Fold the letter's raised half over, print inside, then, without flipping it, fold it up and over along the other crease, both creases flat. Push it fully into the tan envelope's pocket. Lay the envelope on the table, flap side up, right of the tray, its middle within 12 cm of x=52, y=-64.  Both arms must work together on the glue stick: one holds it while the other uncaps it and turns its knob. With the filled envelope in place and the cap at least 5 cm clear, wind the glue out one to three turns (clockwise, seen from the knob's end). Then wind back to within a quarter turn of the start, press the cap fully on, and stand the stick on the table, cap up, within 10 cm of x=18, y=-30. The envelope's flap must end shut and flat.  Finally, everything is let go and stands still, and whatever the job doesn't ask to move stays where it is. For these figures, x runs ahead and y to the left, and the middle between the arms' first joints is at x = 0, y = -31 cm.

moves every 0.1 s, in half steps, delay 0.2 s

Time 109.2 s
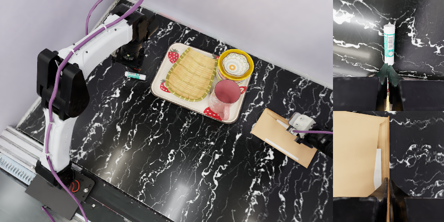C572 R618681300468566568550451571001 L476677349471596507522499598000

R508496503
R504494503
R502492504
R502492504
R502492504
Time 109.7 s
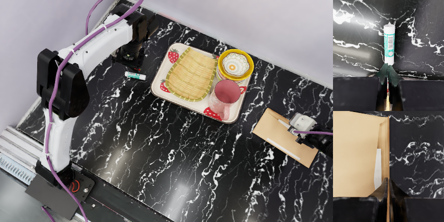C572 R619681300468566568550451571001 L476677349471596507522499598000

R502492504
R502494504
hold
hold
hold
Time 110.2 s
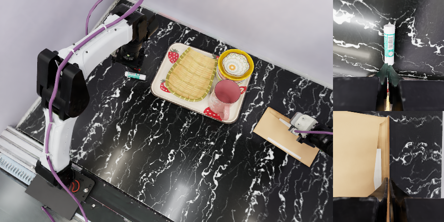C572 R619680301469566569550450571001 L476677349471596507522499598000

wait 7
R499502498498502501540
R499502498498502501540
R499500498500500500540
R501500497500500500532
R499502498500500500528
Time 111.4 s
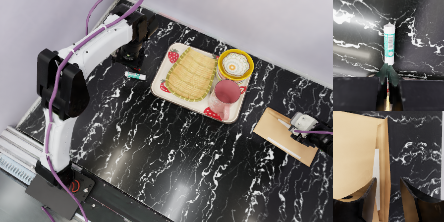C572 R619680301469566569550450571042 L476677349471596507522499598000

R499500498500500500516
hold
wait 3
R490502485489502508500
R482504474479504516500
R476504463469506523500
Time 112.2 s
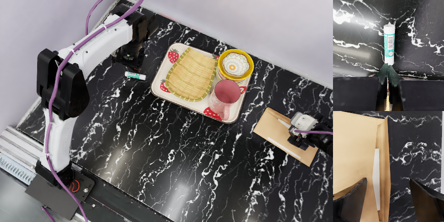C572 R618680300468567567550452572070 L476677349471596507522499598000

R476502458466508525500
R474512455459510529500
R469524451451510532500
R472532451448508534500
R474534450446506535500
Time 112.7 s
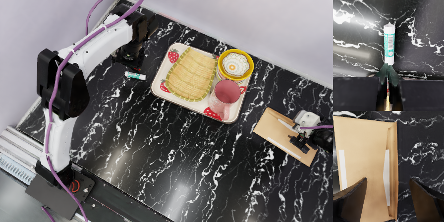C572 R616678296461571559556468576070 L476677349471596507522499598000

R474534450450506533500
R471534450452504530500
R472534451458504524500
R478532458465504519500
R484526465473504514500
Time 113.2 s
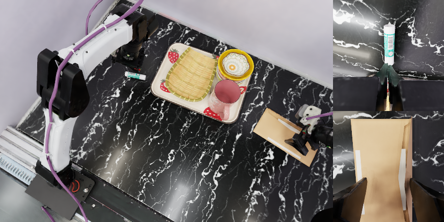C572 R613683293450574544560494580070 L476677349471596507522499598000

R490524472480504508500
R493522479484504504500
R496518484488502502500
R498524483488502502500
R498530483488502502500
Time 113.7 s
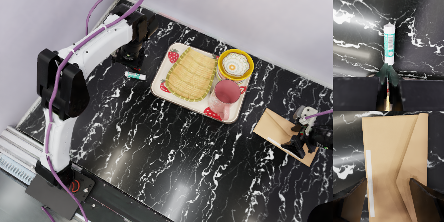C572 R611685290446575539560502580070 L476677349471596507522499598000

R498530483488502502500
R496526484489502501500
R499524485489502501500
R499522485489502501500
R499520485489502501500
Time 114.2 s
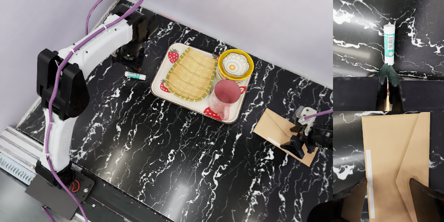C572 R611686290446575538560503580070 L476677349471596507522499598000

R497520486489502501500
R497520486489502501500
R497518486492502502500
R497518486492502502500
R498516488492502502500
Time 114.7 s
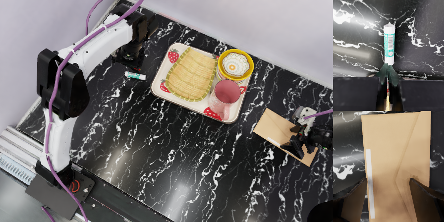C572 R611687290446575538561503580070 L476677349471596507522499598000

R496516488492502502500
R496516488492502502500
R496516488492502502500
R496516488492502502500
R496516488492502502500
R496516488492502502500
R498516488492502502500
R498514488492502502500
R498514488492502502500
R496500488492502502500 L500500500500500500540
R496486488492502502500 L500500500500500500540
R497462490500502496500 L495516503500500500538
R497440490508502489500 L491532505500500500507
R498418492518502484500 L489542506
R502402495525502478500 L489546508
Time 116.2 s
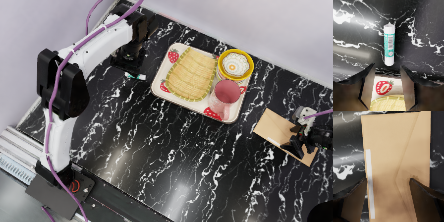C572 R611687289446575538561503579070 L476677349471596507522499598045

R512390514536500474500 L490540512
R519396533537498476500 L490538515
R520410537533498481500 L487542514
R516430535527498486500 L486542512
R513442529521498489500 L486540512
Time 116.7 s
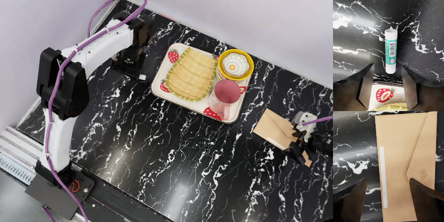C572 R609680285452578541562497578070 L475683349471596507522500598045

R511442526521496489500 L488534511
R509442525520496492500 L488532511
R508442523520496492500 L486536507
R507448521519496492500 L485538506
R505462518513496495500 L487532505
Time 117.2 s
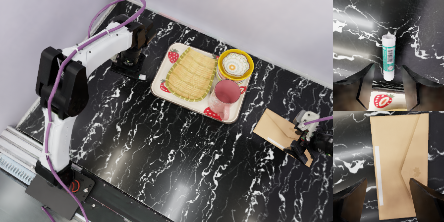C572 R610678286454578543562493578070 L474686350472596508522499598045

R501480515511498499500 L489526508
R498496510505498502500 L489520506
R496504505 L488518504
R496506500 L488518502
R497508499 L488518502
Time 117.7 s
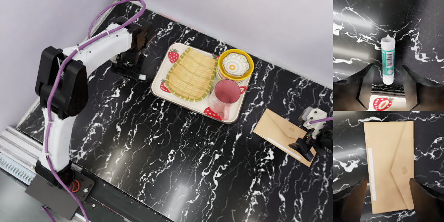C572 R611672288456576548561486578070 L474687350472596508522498598045

R499508498 L488518502
R499508498 L488518502
R499508498 L488518502
R499508498 L490518503
R499508498 L492514502
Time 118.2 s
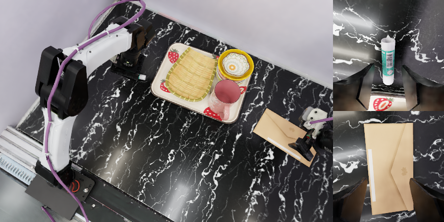C572 R611672289456575548561486578070 L473688350472596508522499598045

R499508498 L498510501
R499508498 L500504500
R499508498
R499508498
R501508497
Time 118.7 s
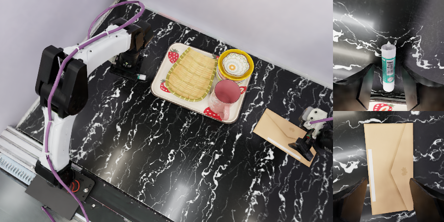C572 R611672289456575548561486578070 L473690351472596507522499598045

R501506497
R501506497498500501490 L500498500500500500460
R499506498498500501490 L500498500500500500460
R499506498498500501493 L500498500500500500469
R499506498 L500498500500500500483
R499504498 L500498500500500500483
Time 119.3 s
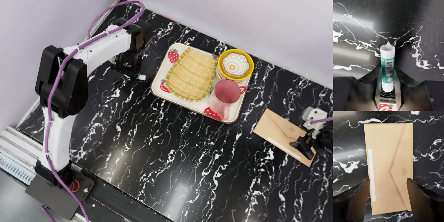C572 R611672289456575548561486578060 L473690351471596507522499598018

L500498500500500500483
L502470499
L500440500
L505416493503504496490
L510400485505506493490
L521400462513514486490
